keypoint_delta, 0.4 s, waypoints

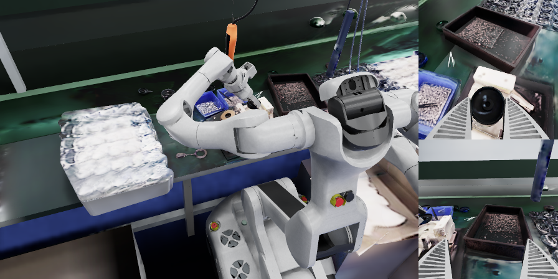R 467 906 1082, -30 36 88, 95 3 31, 119. L 192 946 1181, 46 80 38, 65 -1 -76, 54. Camera 1081, 0 71 71, 100 0 0

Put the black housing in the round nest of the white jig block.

R500500500504500501496500499 L498507504494500510506499494
